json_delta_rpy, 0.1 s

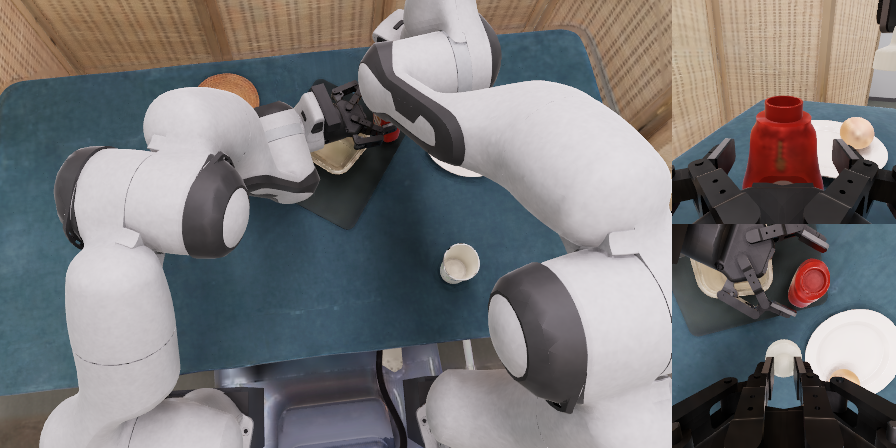R 531 -172 219, -3 -2 -100, 70 -72 0, 18. L 609 -137 106, 32 -94 -12, -95 -33 1, 85. Camera 51 -2 1077, 30 -2 -95, -5 -100 0

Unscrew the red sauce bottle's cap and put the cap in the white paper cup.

{"right": {"position": {"x": -19.8, "y": -7.2, "z": -3.5}, "rotation": {"roll": -0.5, "pitch": 0.4, "yaw": -4.3}, "grip": 0.00}, "left": {"position": {"x": -3.1, "y": 7.8, "z": 0.5}}}
